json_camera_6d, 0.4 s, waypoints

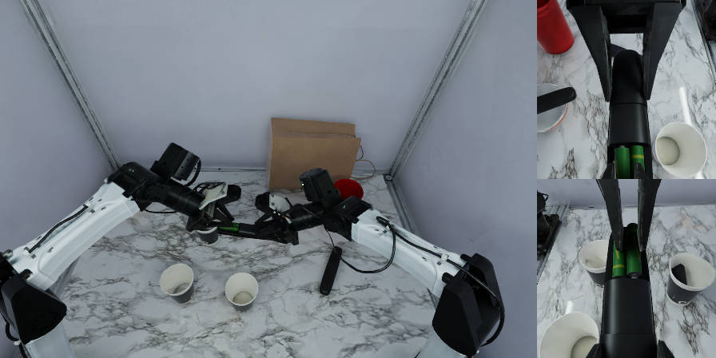R -21 127 706, -90 31 31, 0 -72 70, 33. L -98 103 684, 74 47 49, 0 72 -69, 13. Camera 853, 2 -68 -73
{"right": {"position": [-0.021, 0.127, 0.706], "rotation": [-0.434, -0.627, -0.647, -0.004, -0.717, 0.698], "gripper": 0.033}, "left": {"position": [-0.098, 0.103, 0.684], "rotation": [0.673, -0.510, -0.536, -0.001, 0.724, -0.690], "gripper": 0.013}}

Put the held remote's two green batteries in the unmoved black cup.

{"right": {"position": [-0.022, 0.125, 0.706], "rotation": [-0.429, -0.625, -0.653, -0.001, -0.722, 0.692], "gripper": 0.000}, "left": {"position": [-0.098, 0.105, 0.684], "rotation": [0.673, -0.516, -0.531, 0.003, 0.719, -0.695], "gripper": 0.029}}
